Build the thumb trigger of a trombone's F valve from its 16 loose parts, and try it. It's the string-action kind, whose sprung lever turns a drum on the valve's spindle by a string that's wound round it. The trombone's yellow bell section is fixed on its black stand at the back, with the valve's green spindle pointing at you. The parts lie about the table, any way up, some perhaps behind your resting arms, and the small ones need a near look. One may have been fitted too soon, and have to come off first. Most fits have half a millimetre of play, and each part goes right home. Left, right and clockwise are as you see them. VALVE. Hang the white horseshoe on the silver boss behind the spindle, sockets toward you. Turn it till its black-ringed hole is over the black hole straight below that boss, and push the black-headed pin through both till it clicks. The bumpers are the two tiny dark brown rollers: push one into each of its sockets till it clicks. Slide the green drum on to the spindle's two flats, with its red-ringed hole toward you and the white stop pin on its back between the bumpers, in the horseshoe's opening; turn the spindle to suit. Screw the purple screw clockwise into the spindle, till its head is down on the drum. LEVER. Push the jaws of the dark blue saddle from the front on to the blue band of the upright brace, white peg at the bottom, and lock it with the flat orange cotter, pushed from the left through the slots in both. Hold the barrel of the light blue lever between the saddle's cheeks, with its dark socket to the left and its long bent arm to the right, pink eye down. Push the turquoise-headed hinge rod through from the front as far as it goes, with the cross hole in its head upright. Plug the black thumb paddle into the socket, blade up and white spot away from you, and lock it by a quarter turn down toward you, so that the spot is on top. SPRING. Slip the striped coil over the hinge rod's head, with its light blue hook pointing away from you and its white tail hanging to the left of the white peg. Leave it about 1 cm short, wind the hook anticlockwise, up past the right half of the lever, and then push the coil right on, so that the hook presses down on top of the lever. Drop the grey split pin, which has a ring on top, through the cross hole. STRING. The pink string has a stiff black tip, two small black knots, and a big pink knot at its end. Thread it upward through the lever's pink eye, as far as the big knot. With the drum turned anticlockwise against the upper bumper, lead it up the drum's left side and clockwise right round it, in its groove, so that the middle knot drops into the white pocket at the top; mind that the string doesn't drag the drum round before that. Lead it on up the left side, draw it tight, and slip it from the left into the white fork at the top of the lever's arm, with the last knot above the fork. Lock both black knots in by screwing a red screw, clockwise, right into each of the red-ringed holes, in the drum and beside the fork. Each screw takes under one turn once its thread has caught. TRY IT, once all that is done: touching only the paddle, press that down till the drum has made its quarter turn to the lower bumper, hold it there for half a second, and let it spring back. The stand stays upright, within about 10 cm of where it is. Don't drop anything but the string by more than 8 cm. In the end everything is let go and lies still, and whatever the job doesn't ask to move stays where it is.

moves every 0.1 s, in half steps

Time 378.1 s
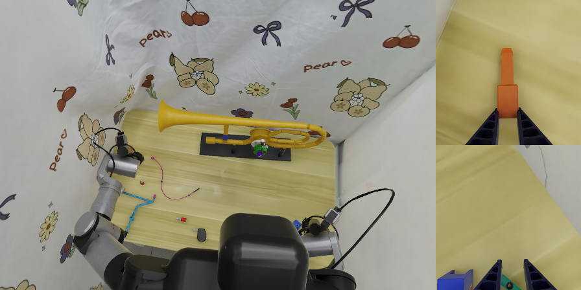C566 R600807303533587538575500434023e588753216 L409819378488587548597500525019e415734285

R465488552 L504452506
R454498527500500500510 L518466505507508510490
R439504512500500500510e488510527 L528468506513514515490
R448504505500498502506e499504518 L528482502509514509490
